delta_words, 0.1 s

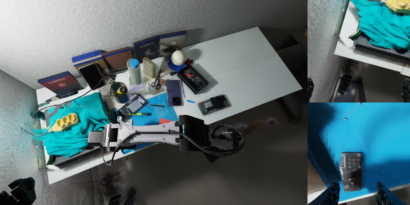R -114 732 56, 5 100 0, 100 -5 4, 42. L -370 460 -96, -26 89 38, 81 -1 58, 94. Camera 768, 1 94 33, 100 -1 0

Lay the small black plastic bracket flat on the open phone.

R left 8 down 16 near 2 tipleft 2 open 1 L right 0
